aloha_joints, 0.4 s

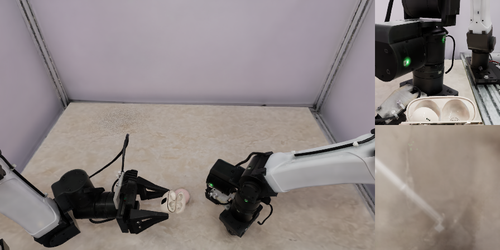R joints 58 104 60 -41 1 12, 172 -128 15, 5 6 -100, 73 -69 -1, 30. L joints -52 96 16 84 36 -2, 142 57 171, 3 -100 4, -100 -3 1, 53. Camera -146 -6 657, 75 2 -66, 3 -100 0
[-0.907, 1.675, 0.272, 1.458, 0.628, -0.036, 0.60, 1.021, 1.820, 1.048, -0.722, 0.015, 0.205, 0.34]

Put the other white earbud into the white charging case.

[-0.907, 1.675, 0.272, 1.458, 0.628, -0.036, 0.48, 1.007, 1.786, 1.169, -0.874, 0.021, 0.246, 0.28]
